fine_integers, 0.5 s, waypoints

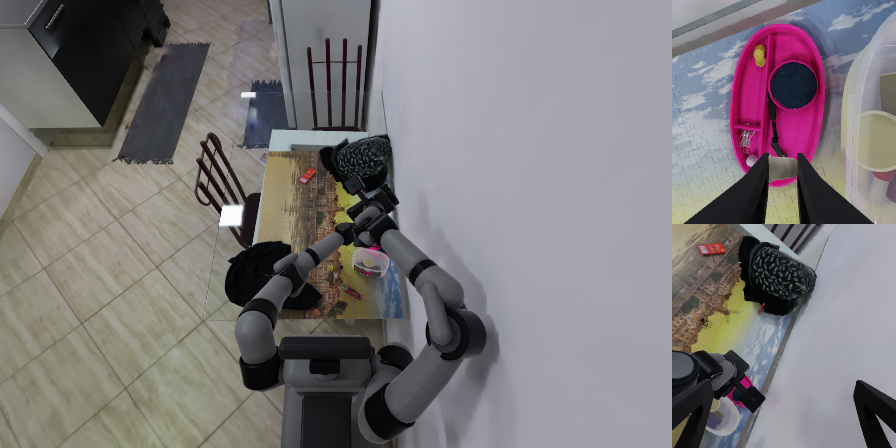R 454 -112 484, 80 0 -60, 37 -79 49, 89. L 528 -151 64, 6 -39 -92, -95 25 -17, 17. Camera -142 -22 1352, 51 1 -86, 2 -100 0
45367,-11230,48378,24399,8317,12281,8895,52766,-15076,6437,17371,-23246,5293,1708

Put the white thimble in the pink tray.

45351,-11273,48274,24385,8329,12287,8895,52765,-15839,5063,16793,-23671,5482,1303
